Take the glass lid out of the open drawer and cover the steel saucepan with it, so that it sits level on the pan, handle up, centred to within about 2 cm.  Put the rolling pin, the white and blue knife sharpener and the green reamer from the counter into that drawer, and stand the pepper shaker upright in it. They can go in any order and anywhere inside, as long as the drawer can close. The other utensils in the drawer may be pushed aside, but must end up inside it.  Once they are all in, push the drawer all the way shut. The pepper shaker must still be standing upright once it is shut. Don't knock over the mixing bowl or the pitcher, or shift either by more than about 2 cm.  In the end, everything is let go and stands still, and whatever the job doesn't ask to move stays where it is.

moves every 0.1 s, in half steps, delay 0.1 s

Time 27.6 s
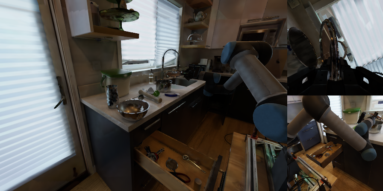C520 R589540528426494567533410528013

R455546522544494492490
R456548510541494493490
R460546502535496496490
R463544496531496496490
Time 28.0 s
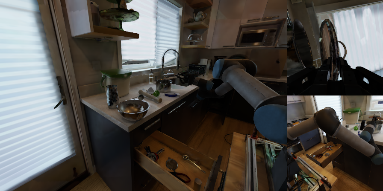C520 R581548532422480560527404503013

R468540492526496495490
R474534490523498497490
R481528491516498497490
R489518494509500501490
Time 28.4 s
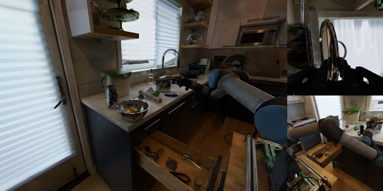C520 R576554531421472554525404487013

R495510498
R497506499
R497506499
R497506499
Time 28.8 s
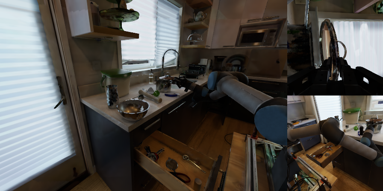C520 R575555530421471553525404485013

R498504501
hold
hold
hold
